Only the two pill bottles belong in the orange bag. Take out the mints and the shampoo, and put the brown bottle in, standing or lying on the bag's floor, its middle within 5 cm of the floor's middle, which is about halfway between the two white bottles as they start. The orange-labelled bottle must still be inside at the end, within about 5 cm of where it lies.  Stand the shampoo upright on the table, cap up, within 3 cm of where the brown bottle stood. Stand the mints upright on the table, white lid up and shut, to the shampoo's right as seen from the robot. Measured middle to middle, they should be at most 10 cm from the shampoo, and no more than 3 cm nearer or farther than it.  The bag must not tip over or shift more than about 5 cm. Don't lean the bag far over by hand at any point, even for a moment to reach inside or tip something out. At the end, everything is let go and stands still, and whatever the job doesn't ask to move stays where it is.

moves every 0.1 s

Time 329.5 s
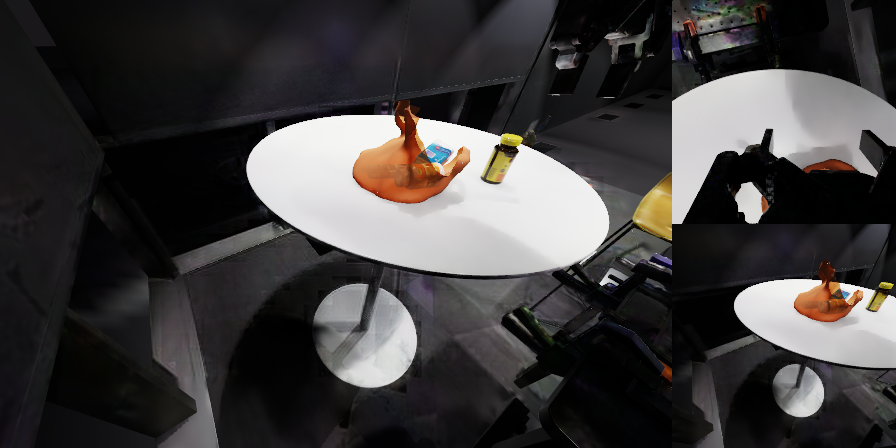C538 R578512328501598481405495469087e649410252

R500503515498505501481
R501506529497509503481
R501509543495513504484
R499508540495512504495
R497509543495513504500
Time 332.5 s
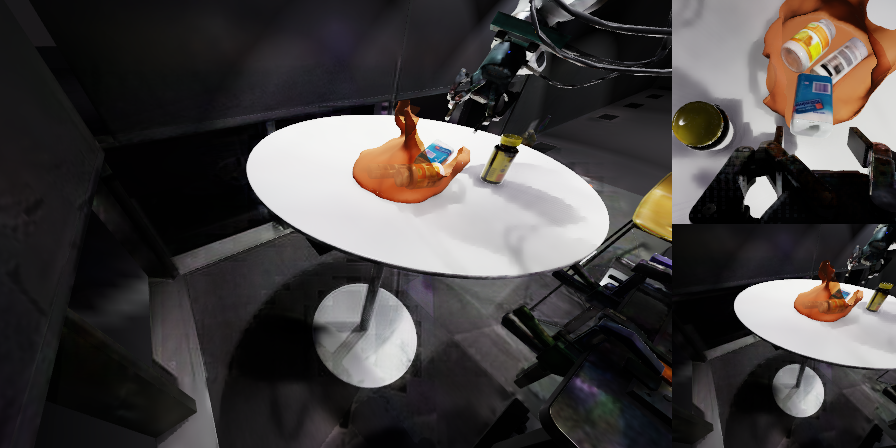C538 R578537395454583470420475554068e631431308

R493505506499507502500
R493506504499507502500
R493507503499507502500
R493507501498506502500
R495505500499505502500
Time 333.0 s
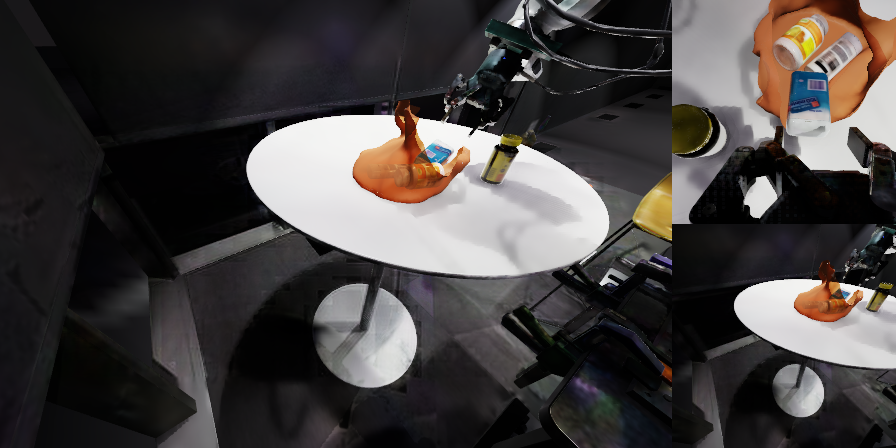C538 R576540396451582471423474558068e631432309

R496502500499504501500
R497500500500503501500
R497499500500503501500
R498498501500503501500
R498498501500503501500
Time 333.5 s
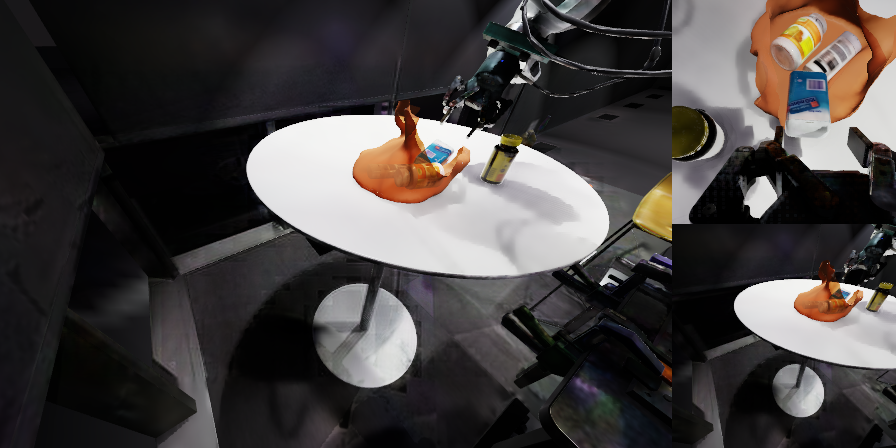C538 R575540396450582472424474559068e631432310

R499498500
hold
R500498498
R501498498
R501498498
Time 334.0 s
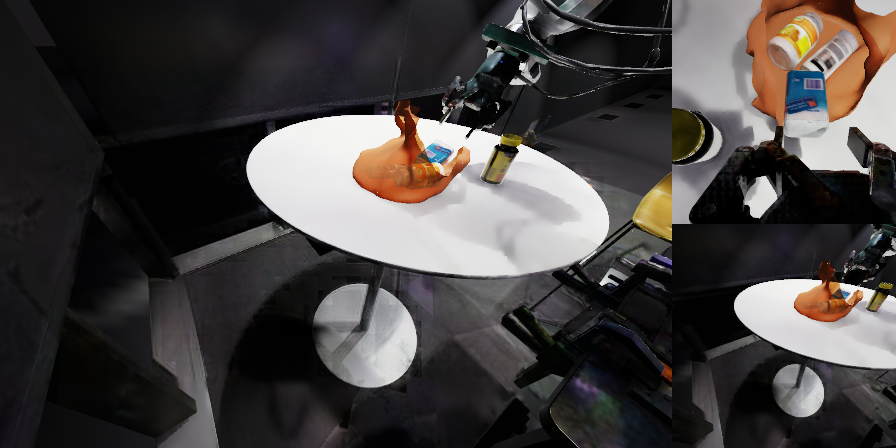C538 R575541396449582472425474561068e631432310

R501497498
R500497499
R500498499
hold
hold
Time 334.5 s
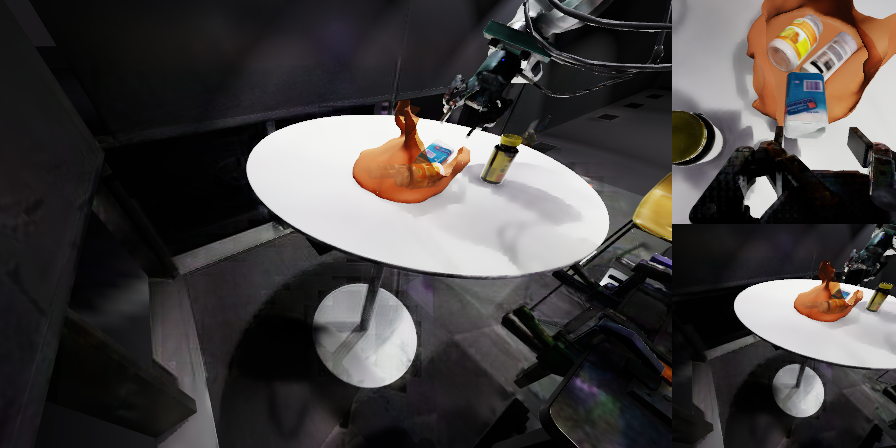C538 R575540396449582472425474561068e631431309

hold
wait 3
R495510497500502500500
R490518494
R490518493500503500500
R489520492
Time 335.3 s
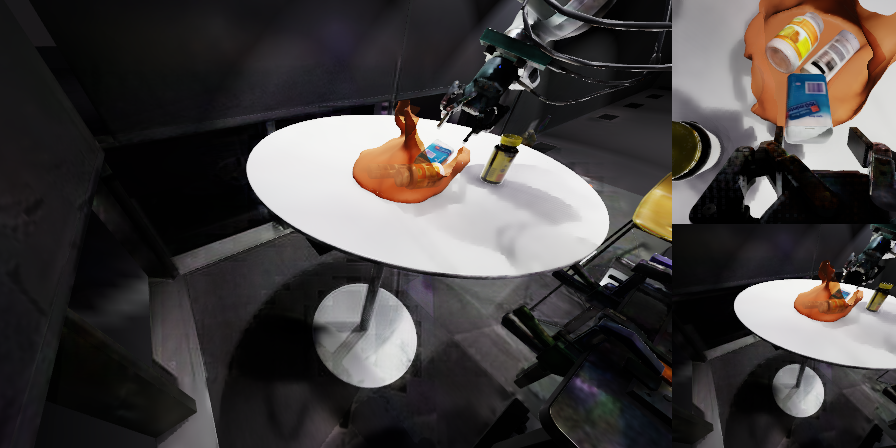C538 R573543394448581474426473562068e631431309

R489519494
R490517496
R490516497
R491515499
R491515500
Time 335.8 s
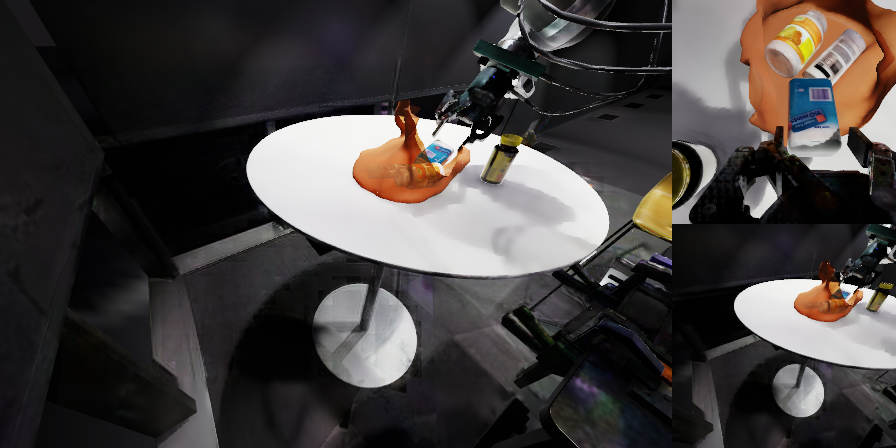C538 R571548391448581474427474563068e630432309

R492515501
R493513502
R494513502
R493513502
R494511502
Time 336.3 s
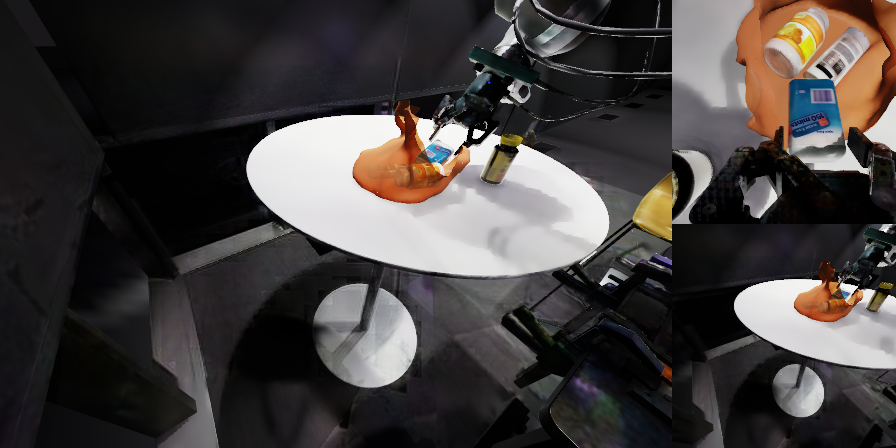C538 R569550391448581474427474564068e629433310

R495509502
R496508502
R497507503
R497507503
R497506503
R497506503
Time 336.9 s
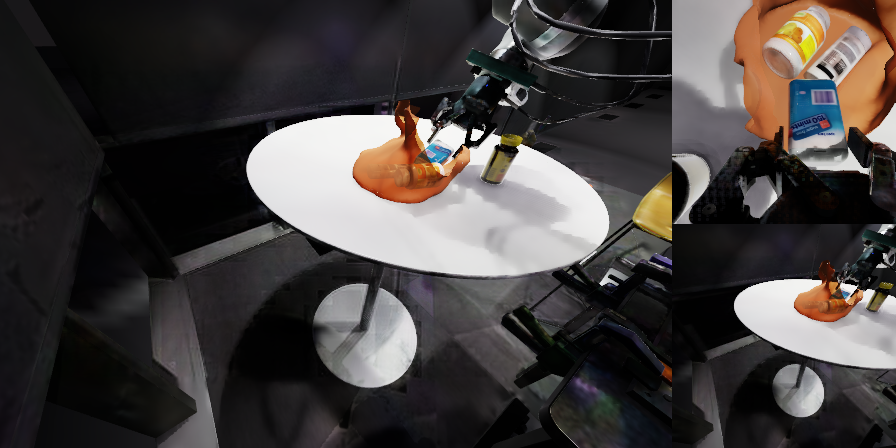C538 R568551391448581474428474564068e629433310

R498504503
R499502504
R500500505
R500499505
R500499503
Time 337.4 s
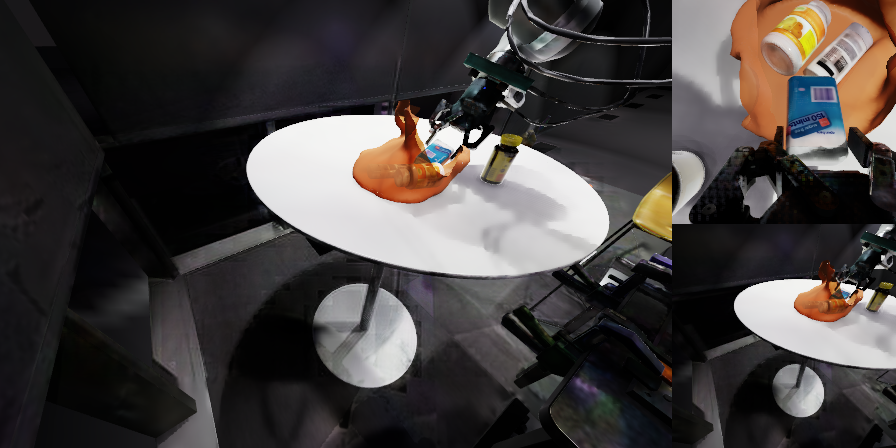C538 R568552392448582475427473563068e628434311

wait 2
R500499498
R500499497
R500499498
R500499498
R500499498
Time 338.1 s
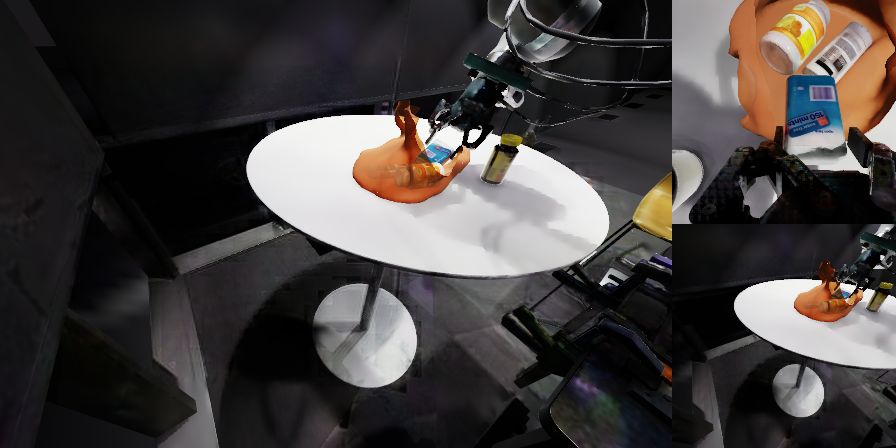C538 R568553392448582475427473563068e628434311

hold
hold
hold
hold
R501499500500500500460
R501499500500500500460
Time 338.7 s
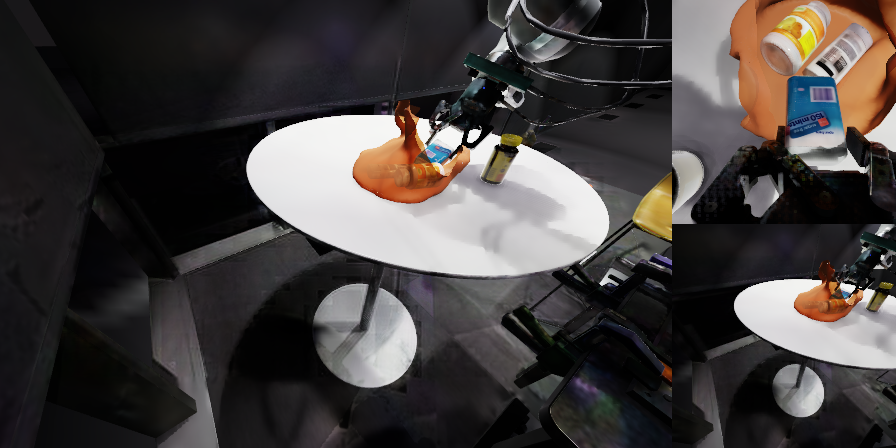C538 R568552391448582474427474563061e628434311

R501499500500500500460
R500499500500500500460
R500499500500500500460
R500499500500500500460
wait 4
R503487503
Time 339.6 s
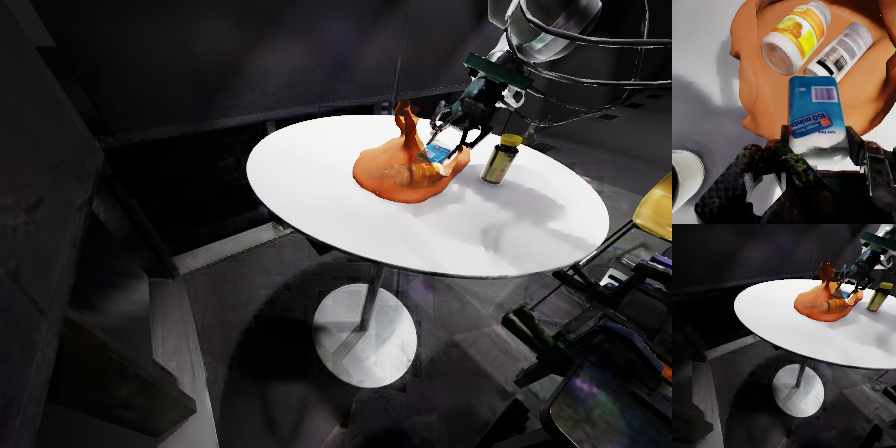C538 R568552392448582474427473563058e628434311

R507474506501498501490
R509468508506492503490
R510467507510486505490
R511470504513481507490
R511474502514478508490
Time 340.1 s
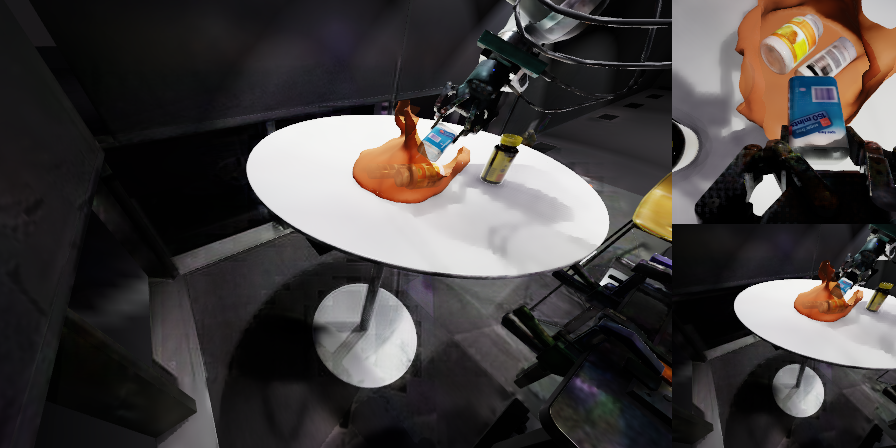C538 R569543395446580475422463550058e630432309

R511478502514477508490
R511481502515477508490
R511483503515477508490
R512484503515477508490
R514485504515476508490
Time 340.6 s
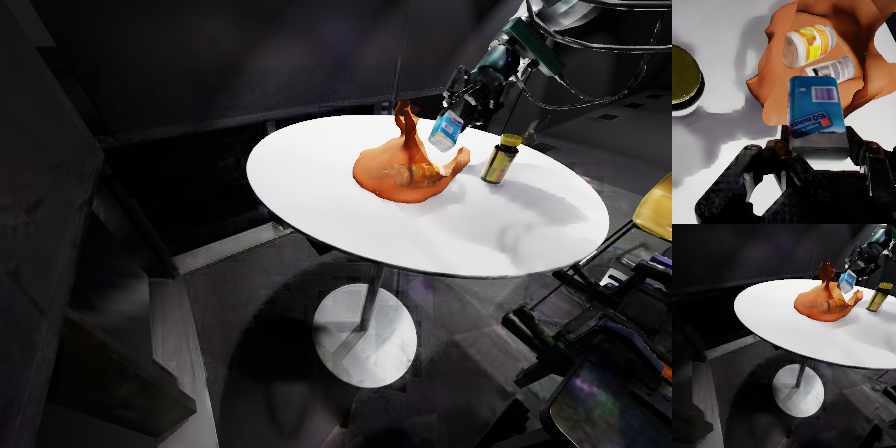C538 R572536397444579474417447519058e633431309

R515485505515476509490
R517486507515477509490
R519487508515477509490
R521489509515477508490
R522490511516476508490
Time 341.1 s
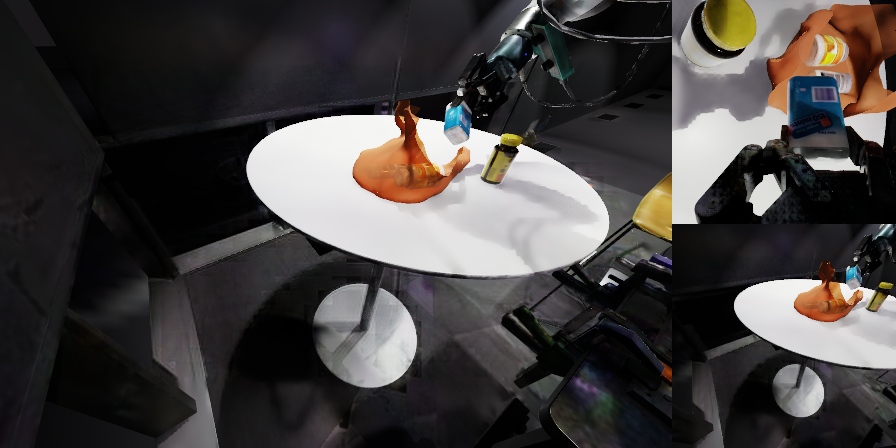C538 R579531400442577473423437486058e637431310

R522492512516476508490
R522494513515476509490
R522498513515477509490
R521500513515477509490
R521502512515477509490
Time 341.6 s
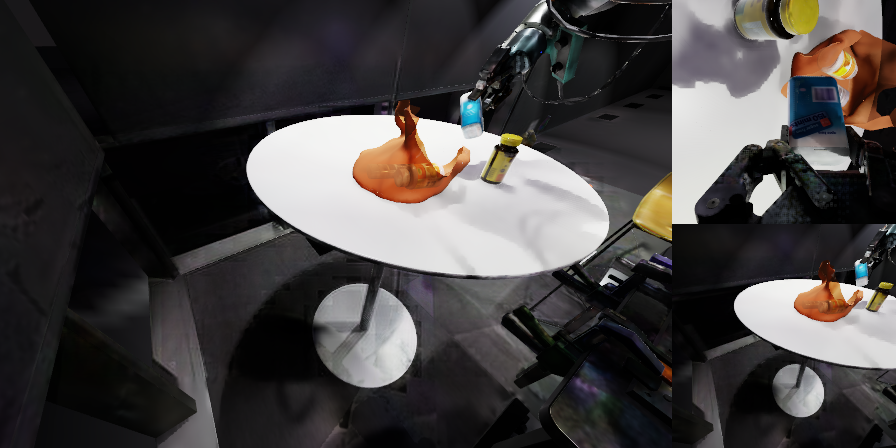C538 R587528403441575471440435454058e641432312

R520502510515476508490
R519503508515476508490
R519503507515476509490
R519503505515476509490
R520504504516477509490
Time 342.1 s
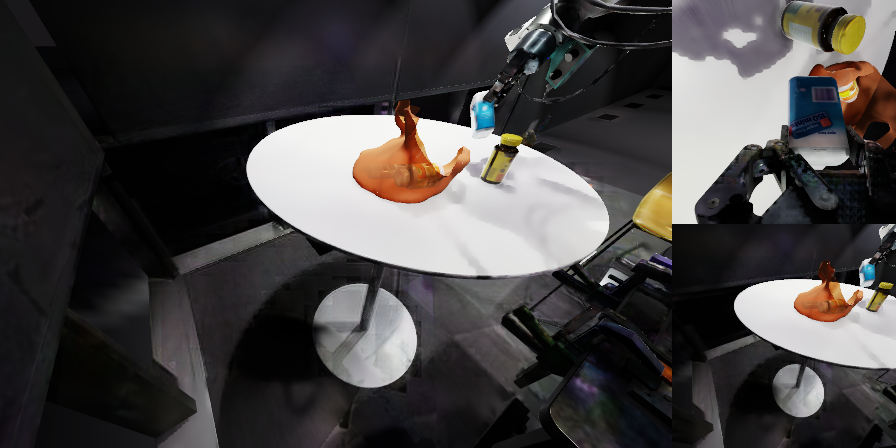C538 R594528404441574468464441428058e644434315

R520505503516477509490
R520506501516477509490
R520506498515476509490
R520507497515476509490
R520508495515476509490
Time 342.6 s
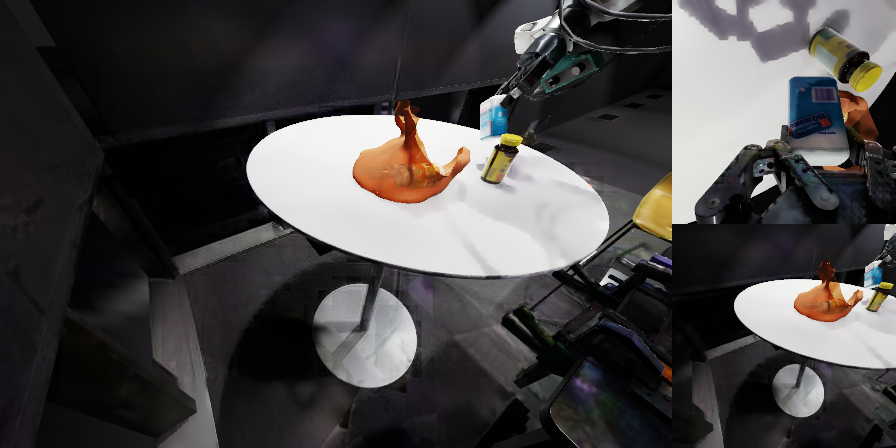C538 R601529403441573466493453412058e648434315

R520509494516476509490
R520510492516477509490
R519510490516477509490
R519511487515477509490
R520511485515476509490
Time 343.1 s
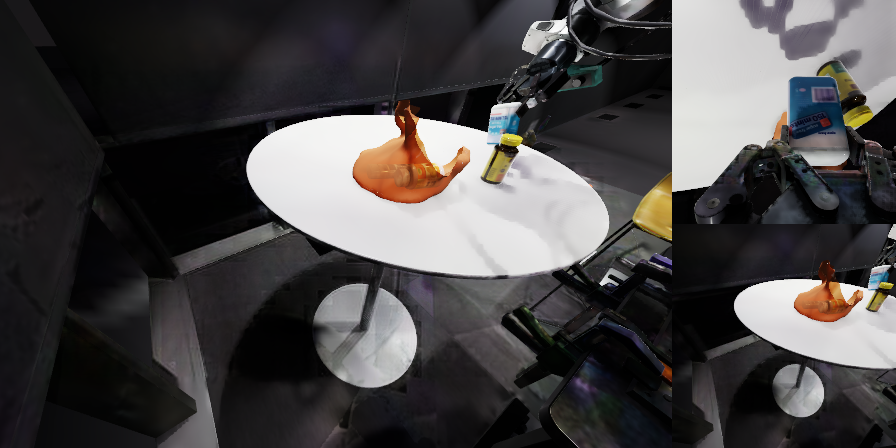C538 R608532401443573463524472407058e651435316

R519511484515476509490
R519511483516476509490
R517511482516477510490
R515511480516477510490
R513512477512483507490
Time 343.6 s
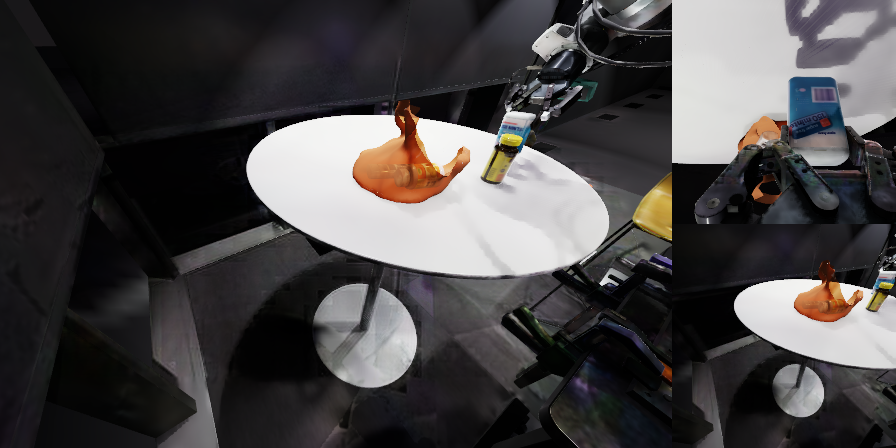C538 R615536397444572460551493414058e654435315

R511513475509488504490
R509512475507493501490
R508511477506495500490
R506507483505497499490
R504505485505498498490
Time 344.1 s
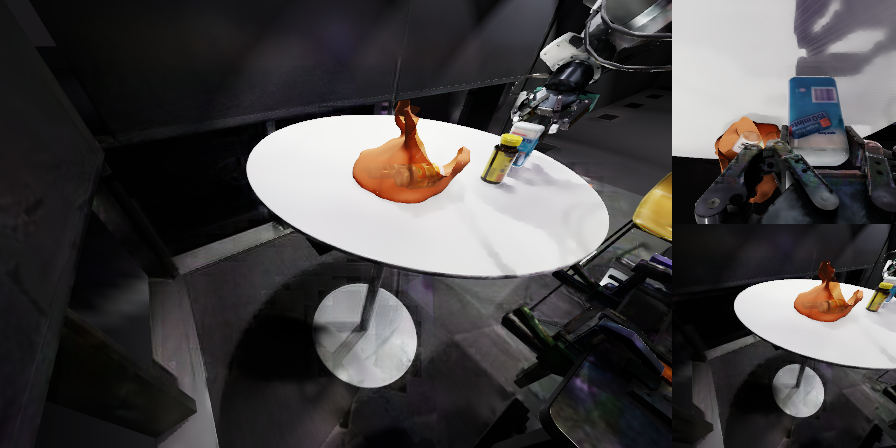C538 R617540390444571458558498419058e655433314

R503505487505499498490
R503506487504499498490
R503506486504500498490
R503506487504500498490
R503506487504500498490
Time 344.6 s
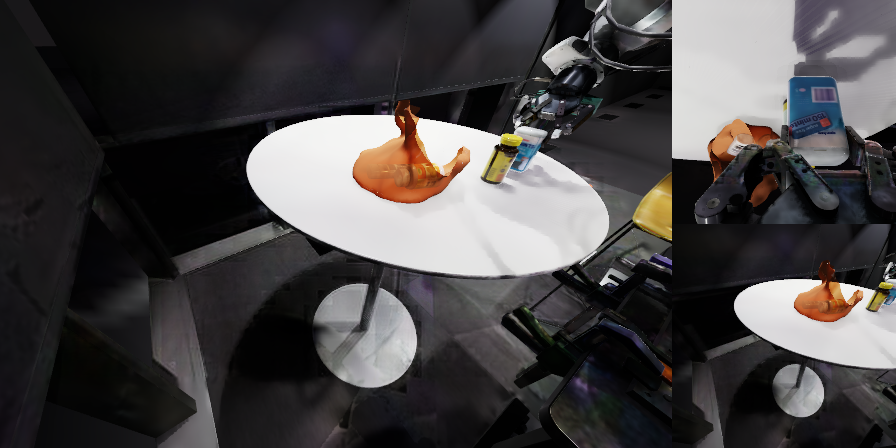C538 R617542387444572458559498419058e655432312

R502504490504500498490
R502502492504500498490
R502501495504500499490
R502501496504500499490
R502501497504500499490
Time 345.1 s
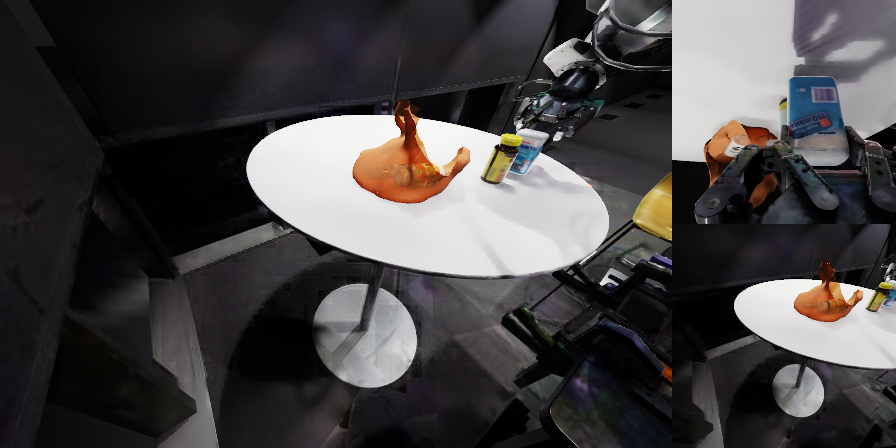C538 R617543386445572458559498419058e655431311

R502501497504500499490
R501500496503500499490
R502499496
R502499497
hold
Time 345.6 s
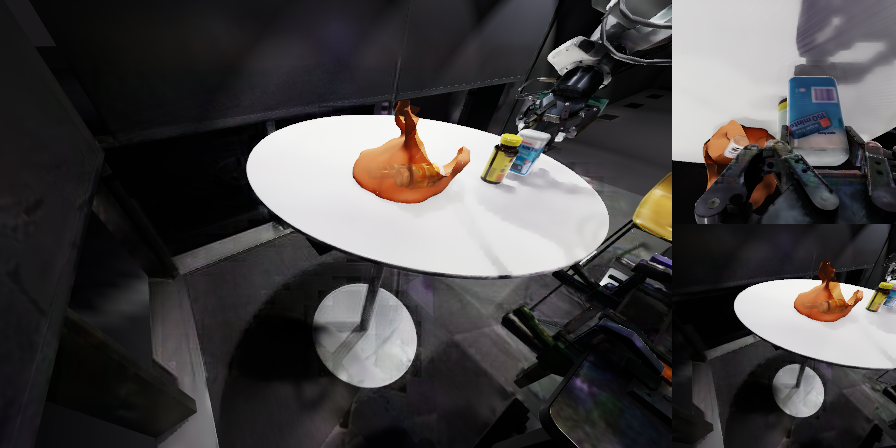C538 R618543384445574461558500419058e655429309

hold
R500502502
R499502502
R499502502
R499501502
R499501502
R499501502
R499501502
R499501502
R500501502
R500501502
R500501502
R500501502
R500500502
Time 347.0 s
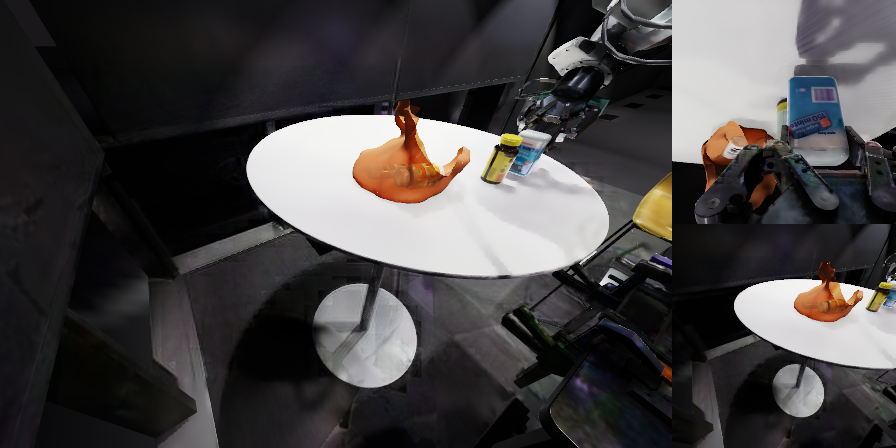C538 R618543384445574461558500419058e655429309

R500500502
hold
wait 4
R499502500
R499505501
R499506501
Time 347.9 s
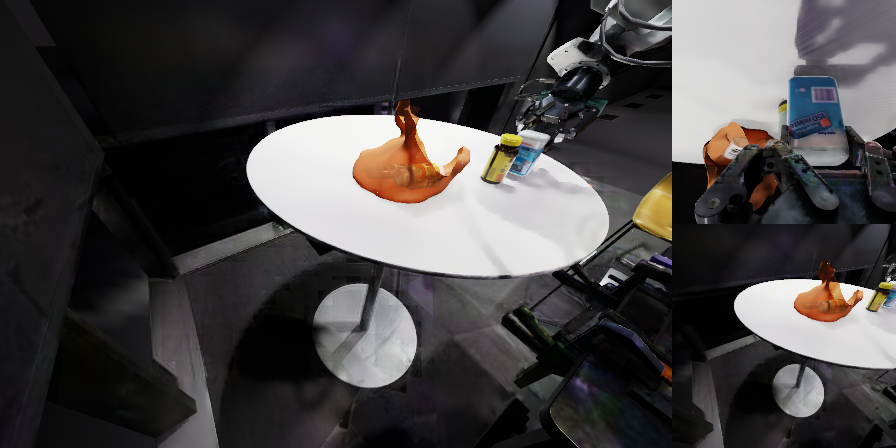C538 R618543385445574461558500419058e656429310

R499508502
R499509502
R499508502
R499509502
R500510502
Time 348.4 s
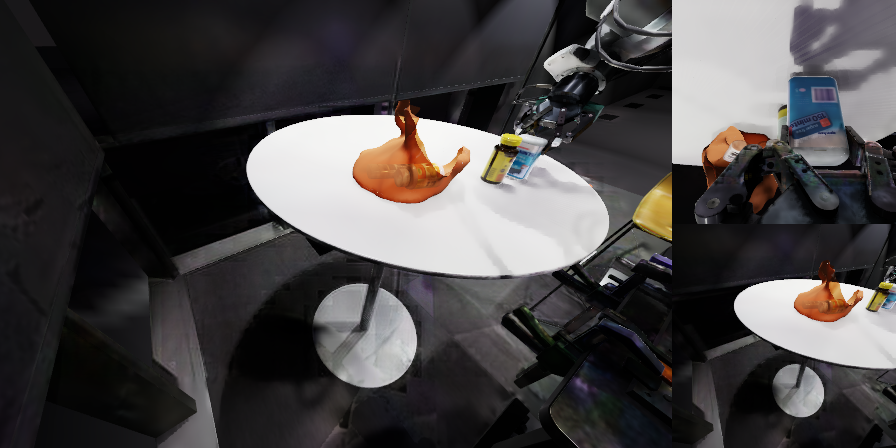C538 R618546385445573460558499419058e656430311

R499509502
R499510502
R499513502
R500500500500500500490
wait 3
R500500500500500500514
R500500500500500500512
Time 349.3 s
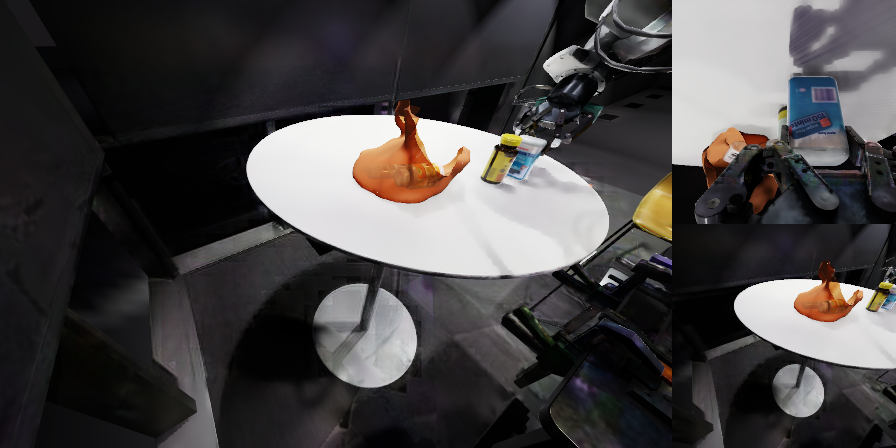C538 R618546385445573460558499419061e656431311

R500500500500500500512
R500500500500500500506
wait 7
R503486501
R506470503
R507464504496507498500
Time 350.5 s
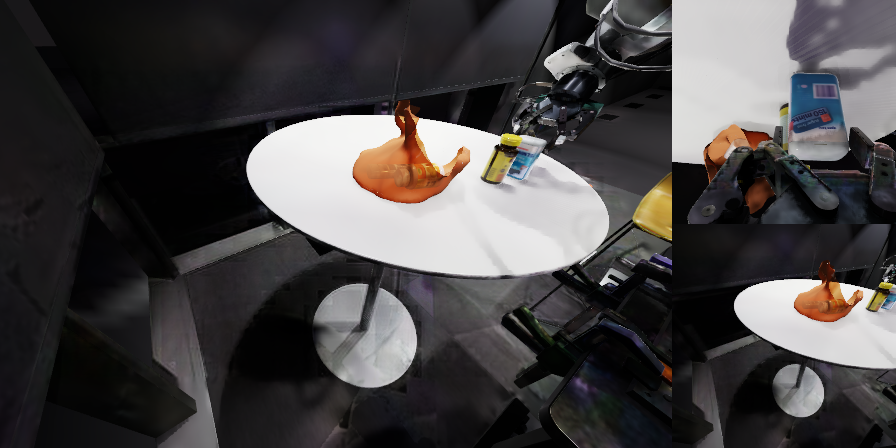C538 R618544386445573460558500419070e656430311

R508462503492514496500
R507465501489520494500
R504469499487524494500
R502471498487526495500
R501473497486526495500
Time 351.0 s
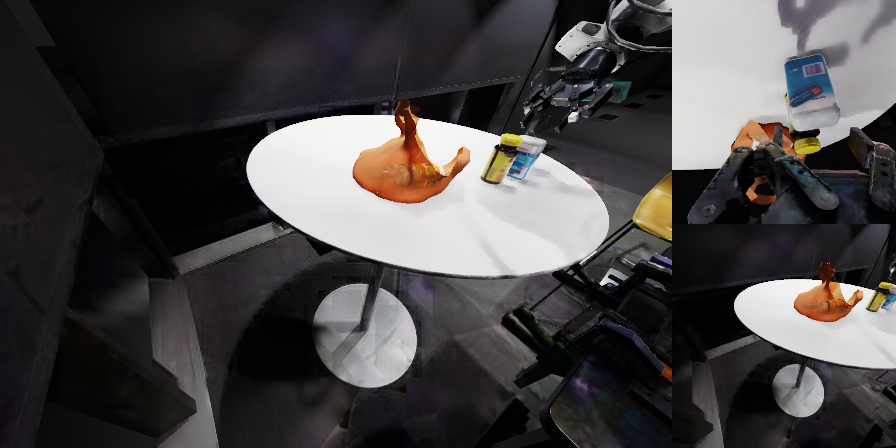C538 R620534389441573464538485409070e656427307

R499475495486526495500
R498477493486526494500
R495479492486527494500
R493481492486527494500
R491484492487527494500
